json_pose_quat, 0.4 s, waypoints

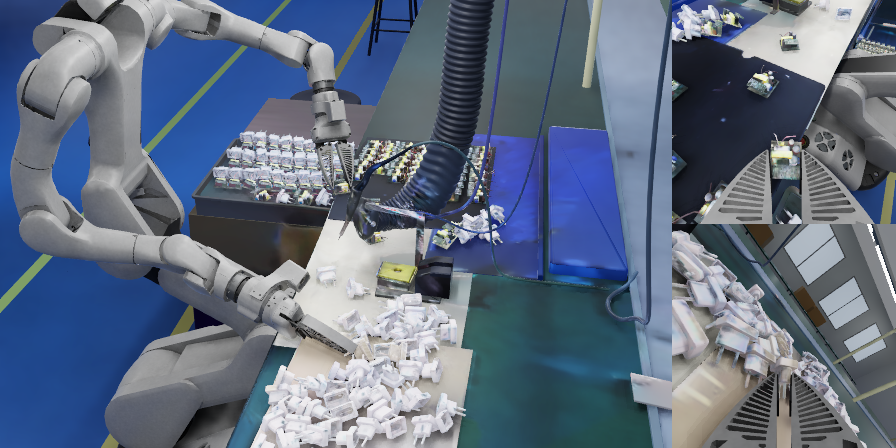R 564 -311 28, 93 -30 -22, -1 -61 79, 15. L 404 406 19, 28 -49 -82, -87 -50 1, 38. Camera 820 -1704 1066, -17 86 -48, 98 20 0
{"right": {"position": [0.564, -0.311, 0.028], "rotation": [0.369, 0.743, 0.244, 0.502], "gripper": 0.015}, "left": {"position": [0.404, 0.406, 0.019], "rotation": [0.152, 0.828, -0.477, 0.254], "gripper": 0.038}}

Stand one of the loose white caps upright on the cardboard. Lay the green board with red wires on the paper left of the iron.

{"right": {"position": [0.563, -0.313, 0.041], "rotation": [0.368, 0.745, 0.238, 0.502], "gripper": 0.007}, "left": {"position": [0.404, 0.408, 0.029], "rotation": [0.152, 0.828, -0.475, 0.257], "gripper": 0.029}}
